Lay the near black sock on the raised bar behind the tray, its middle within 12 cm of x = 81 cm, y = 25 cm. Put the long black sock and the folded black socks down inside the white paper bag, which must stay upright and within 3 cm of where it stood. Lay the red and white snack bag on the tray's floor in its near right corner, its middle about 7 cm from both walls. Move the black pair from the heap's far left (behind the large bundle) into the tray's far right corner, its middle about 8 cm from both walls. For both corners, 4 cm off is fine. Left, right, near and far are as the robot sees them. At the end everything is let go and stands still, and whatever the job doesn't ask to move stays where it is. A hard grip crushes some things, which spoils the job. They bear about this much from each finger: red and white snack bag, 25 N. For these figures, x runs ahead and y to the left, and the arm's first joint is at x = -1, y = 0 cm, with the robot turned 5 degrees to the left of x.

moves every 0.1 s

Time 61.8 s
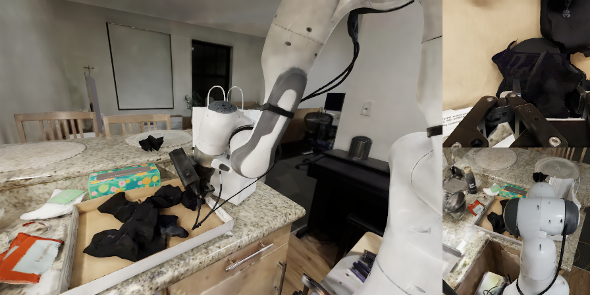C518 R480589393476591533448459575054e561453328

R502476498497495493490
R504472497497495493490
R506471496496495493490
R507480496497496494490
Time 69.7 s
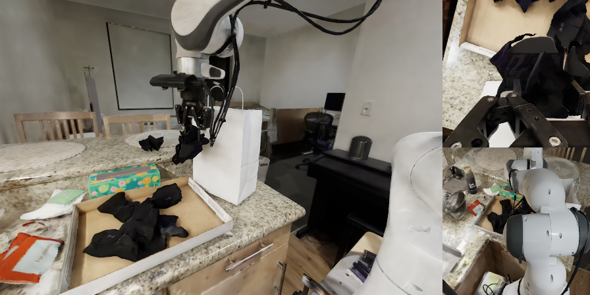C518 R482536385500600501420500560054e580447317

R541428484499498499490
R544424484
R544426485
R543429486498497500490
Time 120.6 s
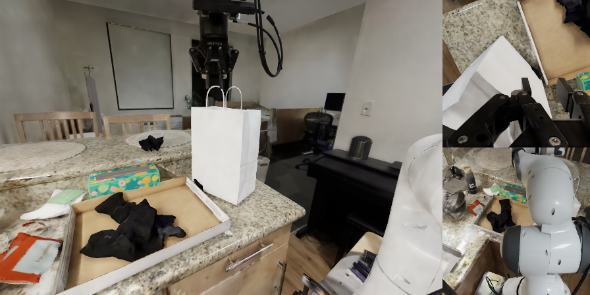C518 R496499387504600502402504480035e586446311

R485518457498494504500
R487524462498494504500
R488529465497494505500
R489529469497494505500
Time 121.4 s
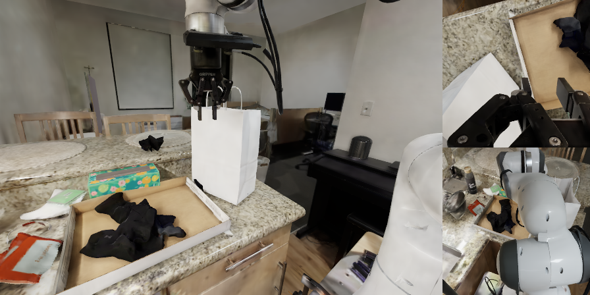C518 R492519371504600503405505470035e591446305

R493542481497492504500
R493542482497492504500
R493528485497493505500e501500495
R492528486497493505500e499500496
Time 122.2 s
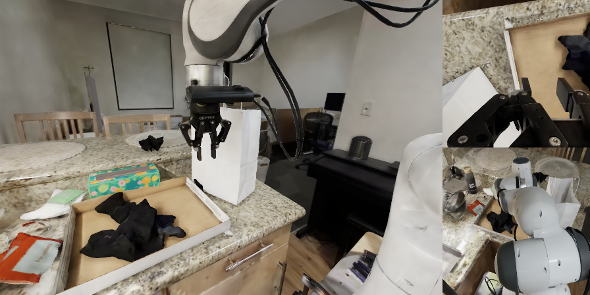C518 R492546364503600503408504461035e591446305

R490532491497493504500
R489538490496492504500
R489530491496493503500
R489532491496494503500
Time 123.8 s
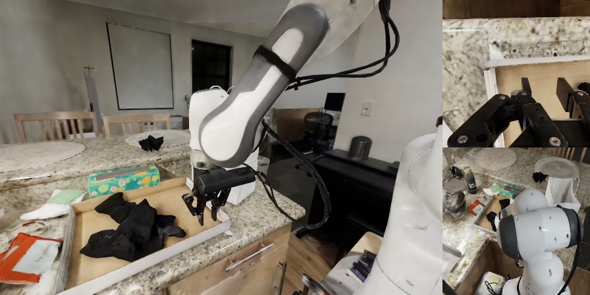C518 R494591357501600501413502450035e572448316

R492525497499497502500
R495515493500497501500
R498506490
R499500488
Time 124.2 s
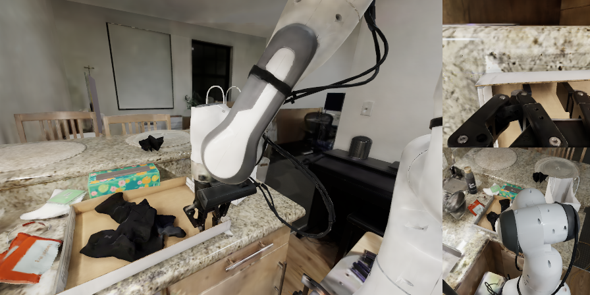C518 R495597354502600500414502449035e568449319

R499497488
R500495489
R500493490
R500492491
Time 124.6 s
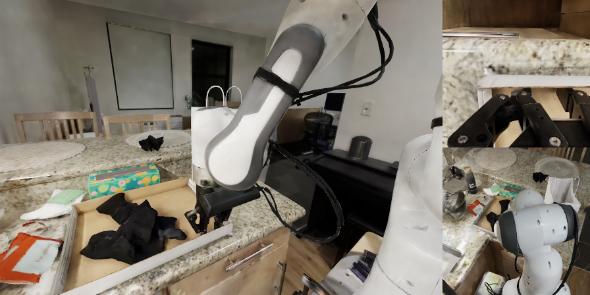C518 R497598351502600500415502447035e569449318

R499492492
R499492492
R499492491
R499492492
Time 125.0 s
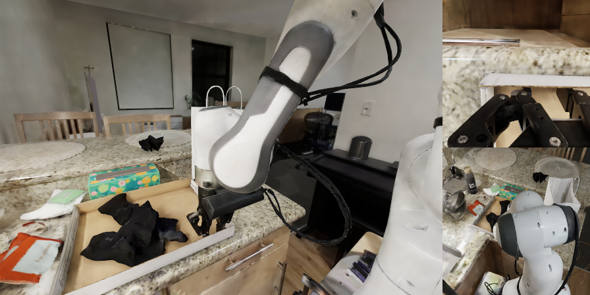C518 R498598349502600501415502447035e570448317

R497492494
R496493496
R494493497
R493493498
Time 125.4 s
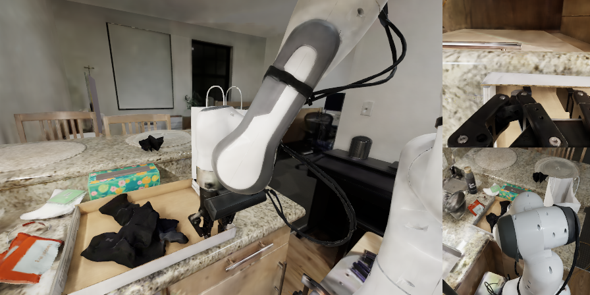C518 R499598348502600501415502447035e571448316

R493493498
R493493498
R493494498
R495495499
R497497500
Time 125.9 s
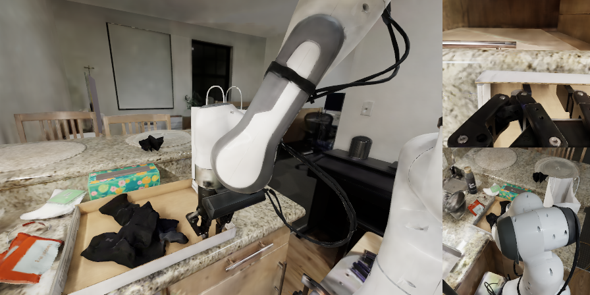C518 R498596347501600501415501448035e572448315

hold
hold
hold
hold
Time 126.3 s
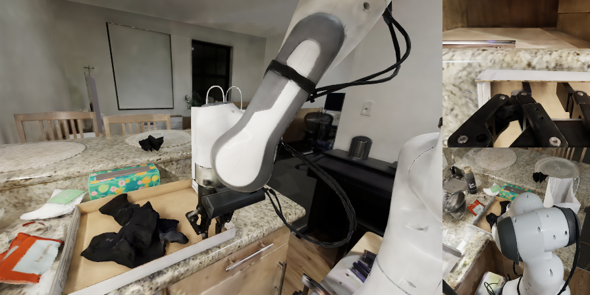C518 R497596348500600501414500449035e573448315

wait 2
R498486504
R496470508
R488455510500497500540
R481445511501494501540
R470443510502490502540
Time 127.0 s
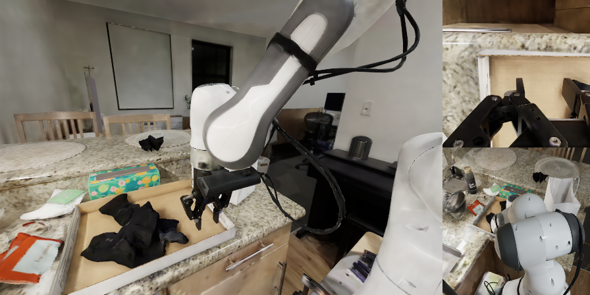C518 R493585350499600502415500447052e578447312

R463445509503487502540
R459457510504488502531
R458468513504489501522
R463480514504491500513
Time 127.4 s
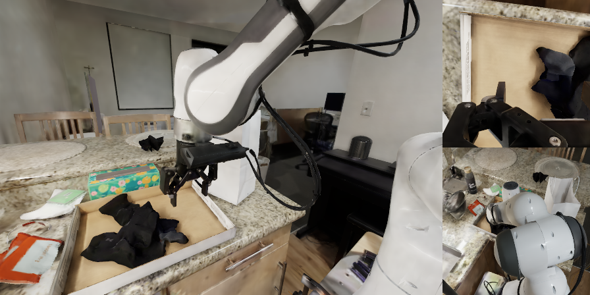C518 R481570352493600505421497439086e581446310

R461489518504491500500
R458496521505492500500
R456500522505492500500
R453502524505492500500
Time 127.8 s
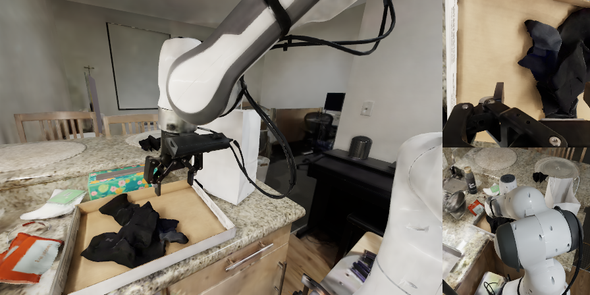C518 R470566356490599508425498434088e575447313

R450502525505492501500
R450502525505492502500
R448502525506492502500
R448502525506493503500
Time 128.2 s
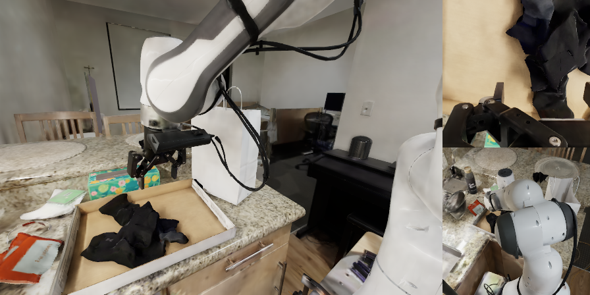C518 R459565361487599511429498430088e568449317

R450502524506493503500
R461504519504494502500
R466505517504495501500
R470504516504495501500
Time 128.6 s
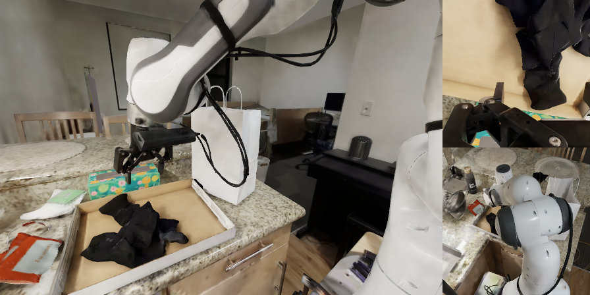C518 R447564366483598513432498427088e561452321

R472504515504495501500
R475504513504495501500
R478505512503496500500
R480505511503496500500
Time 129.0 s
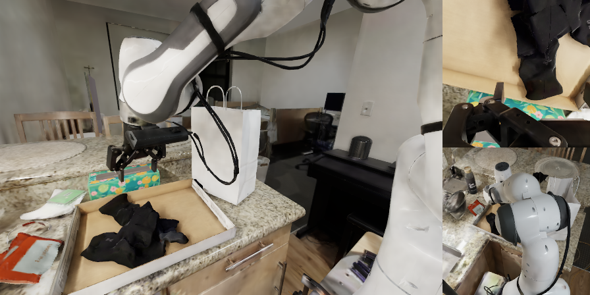C518 R442563368481597515433498425088e558453323

R482505511503496500500
R484505511503496500500
R485505511503497500500
R486505511503497500500
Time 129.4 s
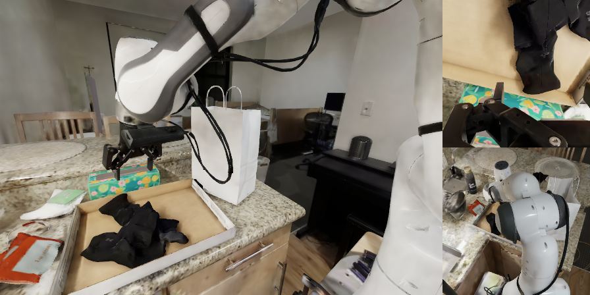C518 R439563369480597515434498425088e556454324

R488505509503497500500
R491506508503497500500
R493506507502497499500
R494506507502498499500
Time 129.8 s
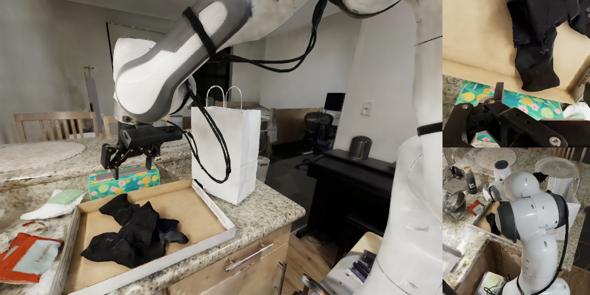C518 R438562369480597515435498424088e555455325

R494506507502498499500
R494506507502498499500
R495506506
R497504504
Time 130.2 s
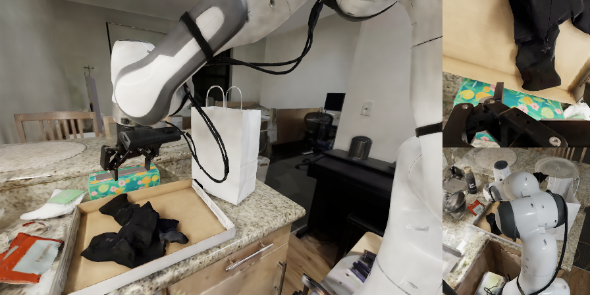C518 R437564370480597516436500423088e554456325

R498502503
R499500502
hold
hold
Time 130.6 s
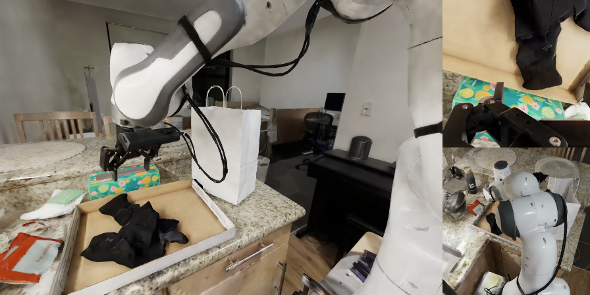C518 R436564371480597517436500423088e553456326

hold
hold
R502499499
hold
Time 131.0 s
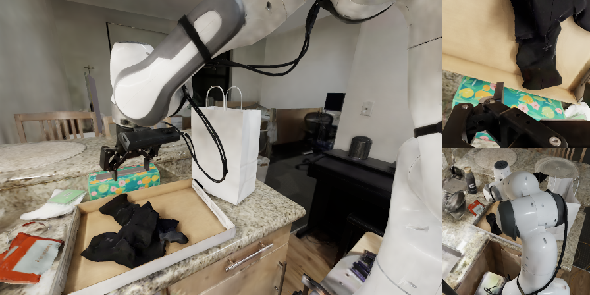C518 R436564371480597517436500423088e553456326

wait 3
R497514500
R493528501
R489540502
R486549503
R484552504
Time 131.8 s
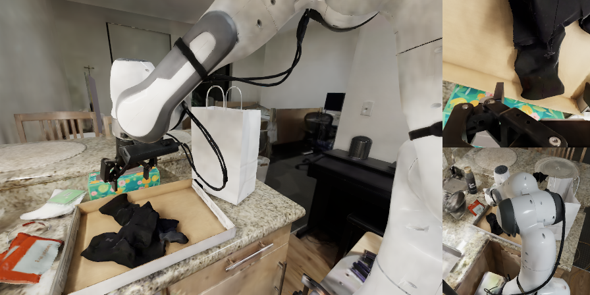C518 R434574371480597516437501422088e548460329

R484547505
R485546505
R486545505
R488545503
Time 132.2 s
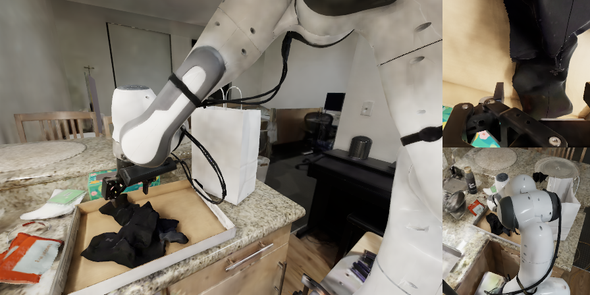C518 R432588372480597516437500422088e542465333

R490545502
R491535502
R492526502
R493514503
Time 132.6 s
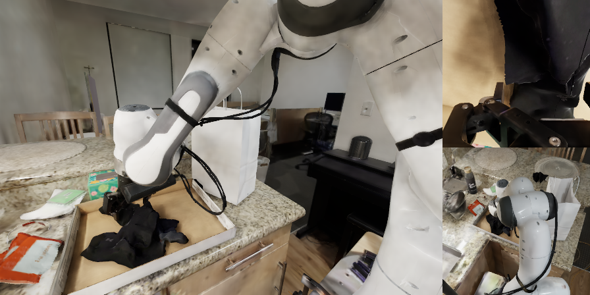C518 R431598372480597515437500422088e537470335

R493507503
R494503503502501501460
R495502503502501501460
R496503502502501500460
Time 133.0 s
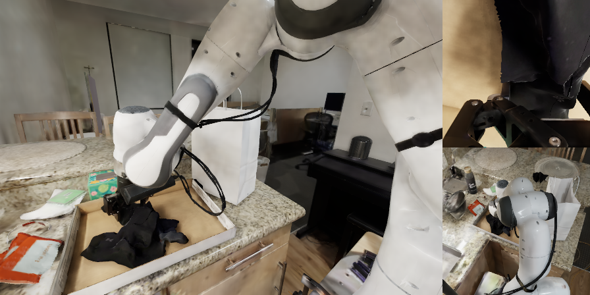C518 R430598372479597516438499422071e536471335

R497504502501502500460
R499505501501502499460
R499505501500501499460
R499505501500500500460
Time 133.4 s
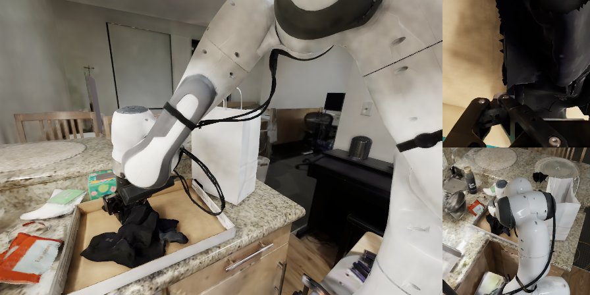C518 R430598373480596517437500422066e536471334

R499505501
R500504500
R500504500
R500504500
R500493500
R500482500
R501469500499500499490
R502458500498500498490
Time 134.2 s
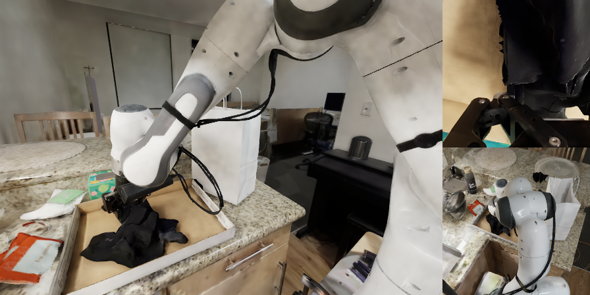C518 R429596373480596518437501423066e536470334

R507439499495500493490
R511424498491500490490
R513414497488498488490
R513411496486497487490
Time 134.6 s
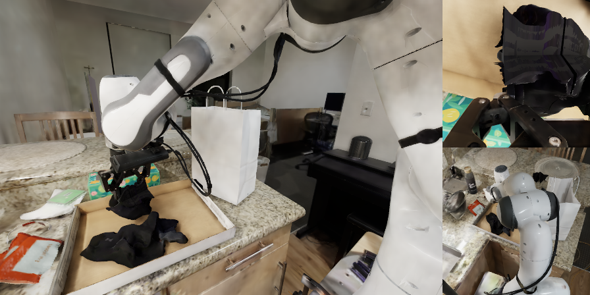C518 R430578375490599513434503425066e540467333

R511435494489497491490
R507461492491496495490
R505483489494496498490
R504493488494496499490
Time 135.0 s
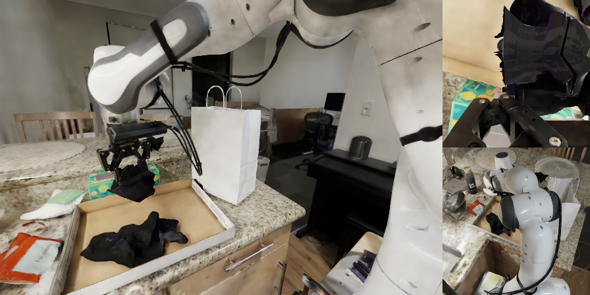C518 R432567376496600508434504425066e543465333

R503494489495496500490
R503492490495497500490
R503491493496497501490
R503492496498498501490
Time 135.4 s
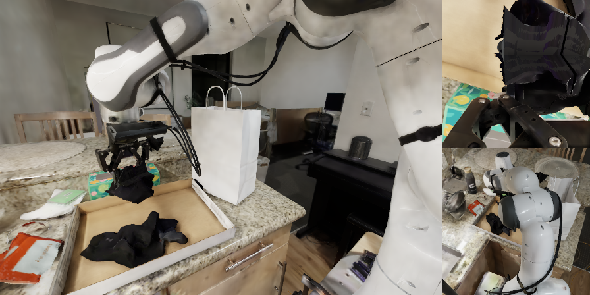C518 R432567374496600504436501423066e543465333

R503493498
R504495498
R503497498
R503499498
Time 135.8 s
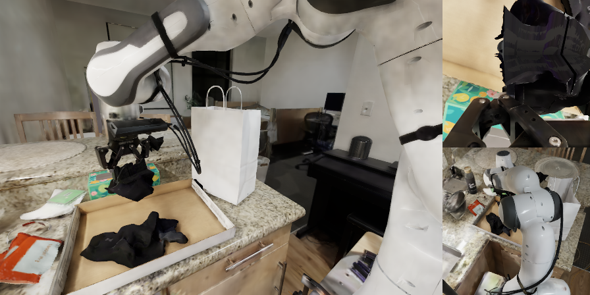C518 R432565374495600504437500422066e544464333

R503501499
R503502499
R502502500
hold
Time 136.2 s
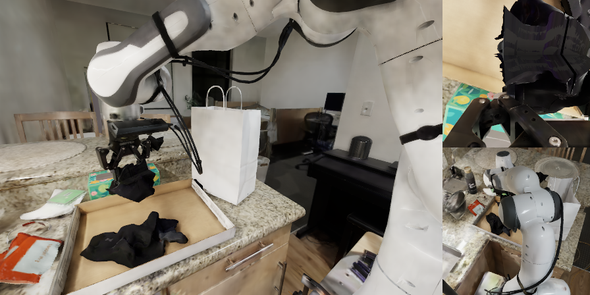C518 R433565373496600503437500422066e544464333

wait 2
R499500502
R499500501
R498500501
hold
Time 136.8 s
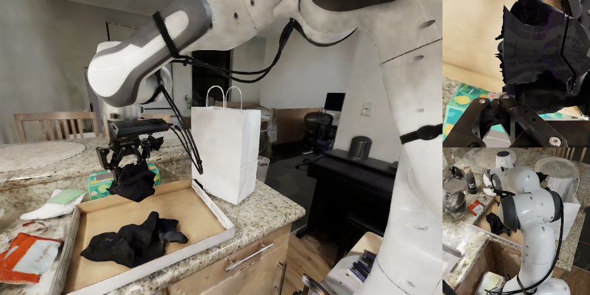C518 R433565373496600504437500422066e544464333

hold
hold
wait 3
R509502507500493497490
R519502514500485495490
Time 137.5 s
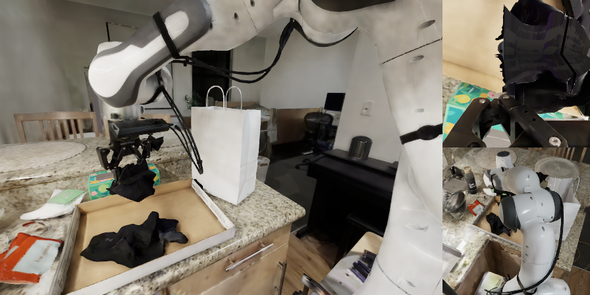C518 R433565374496600504439500421066e544464333

R528503520500478493490
R535502524500474492490
R537501524500473491490
R538500523501472491490
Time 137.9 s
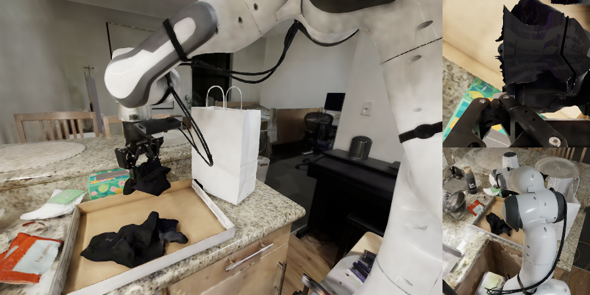C518 R441567381501600503459503409066e546463335

R537499522501472490490
R537499521502471490490
R536503521502471490490
R535507521502471490490
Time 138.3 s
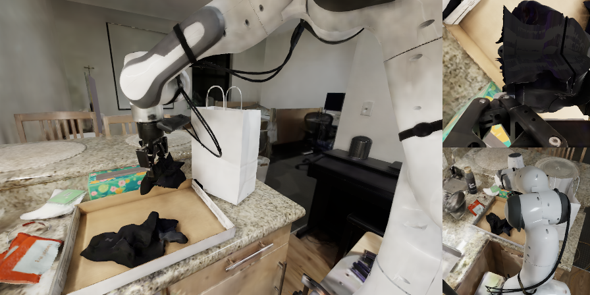C518 R451568388507600505485506401066e549462336

R531519518501479492490
R526530515501487495490
R519532513501492497490
R512534512501494498490
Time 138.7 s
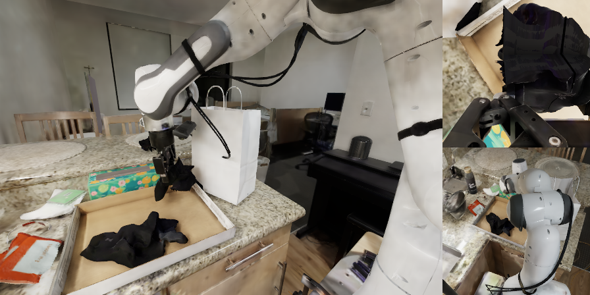C518 R458575392511599506496506400066e550462338

R507531511501495499490
R503528510502496499490
R501523510502497499490
R500518509502497499490
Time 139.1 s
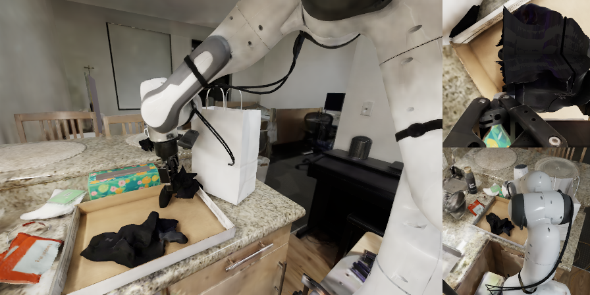C518 R461583393511599506498506400065e549463340

R499515509502497500490
R499516508501497500490
R500518508501497499490
R500520507501497499490
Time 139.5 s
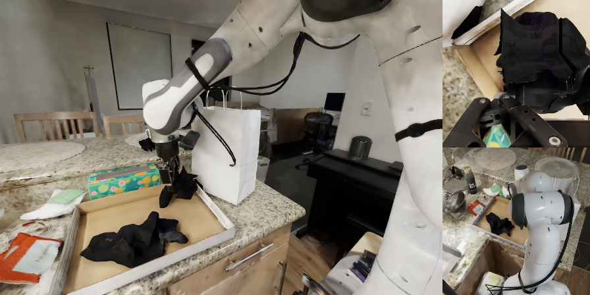C518 R461584394511599506498506400065e549464340

R500522506501497499490
R499522505501497499490
R498521504501497499490
R497519503501497499490
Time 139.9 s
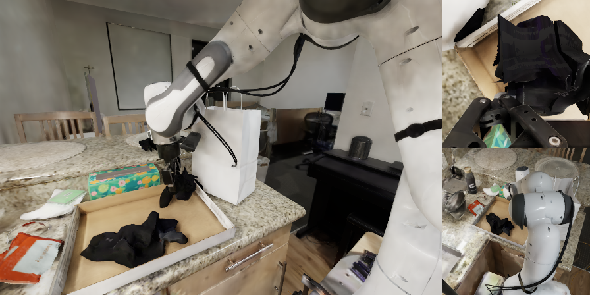C518 R462585395511599507498507400065e549464340

R497518502500497499524
R496517501500497499524
R496517501500497499524
R496514502500497499517
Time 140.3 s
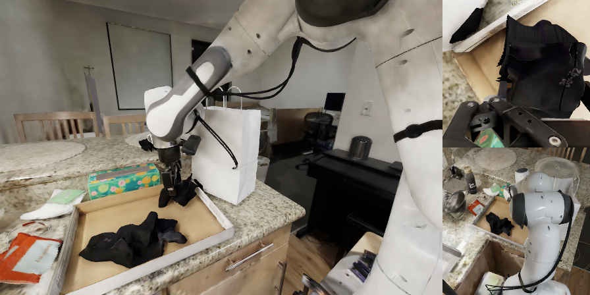C518 R463589395512599507499507400085e548465341

R494506502500498500507
R494500503
R495496504
R497493505
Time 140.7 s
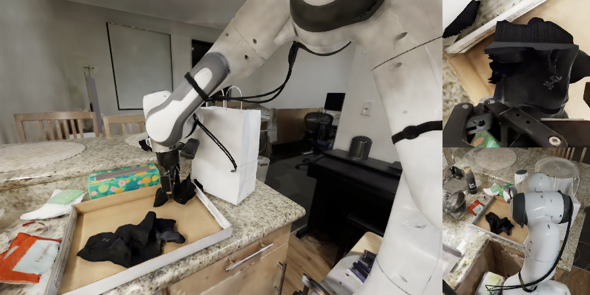C518 R461591395511599507500507400088e546466342

R499493504
R501496502
R503498500
R504499498
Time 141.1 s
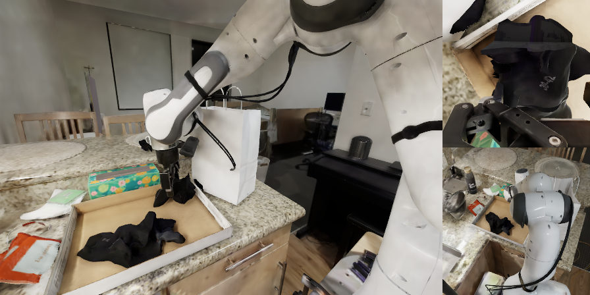C518 R461590396510599507501507400088e547466343

R504499498
R503499498
R502499499
hold
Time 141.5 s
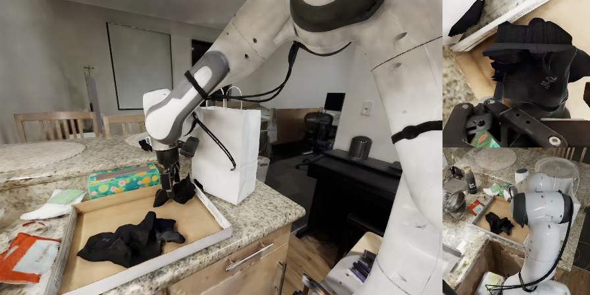C518 R461590396511599507501507400088e547466343

hold
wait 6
R499475499
R498451498
R494436495500500500460
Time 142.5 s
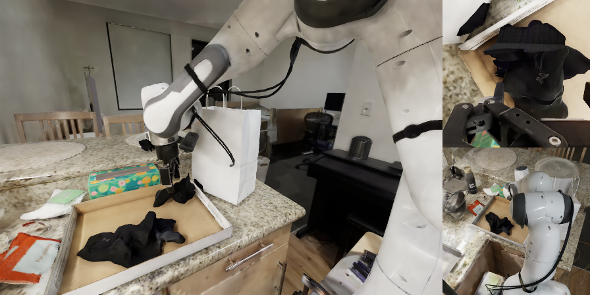C518 R461583396512599508501508400087e548465341

R490431491499499501460
R481446482497491504460
R473463475494484506465
R466480470493479507474
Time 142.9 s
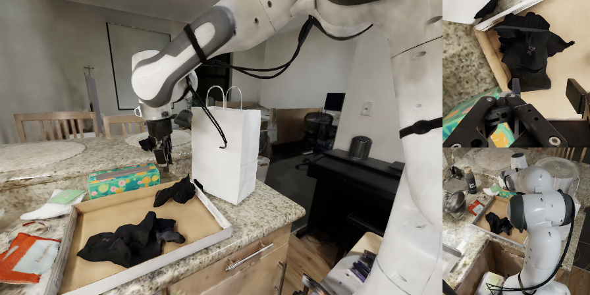C518 R456565392509599509512508401051e552460336

R463489469492477507484
R471496477493483505494
R469497478493483506500
R465497477493481507500
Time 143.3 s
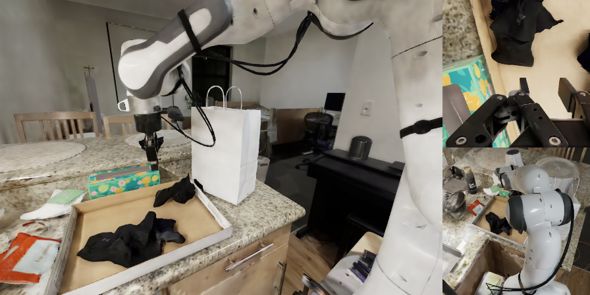C518 R448561384503600506532505406039e552460335

R469499481493485506500
R464498479493483506500
R461497477492481507500
R466499482493485506500
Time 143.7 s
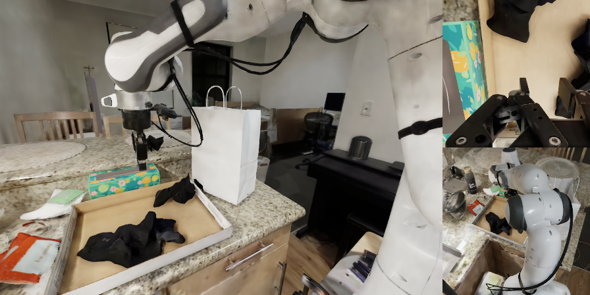C518 R440559378498600503550503413039e550461335

R464499479492484506500
R462498477492481507500
R467500480492485506500
R465502477492483505500
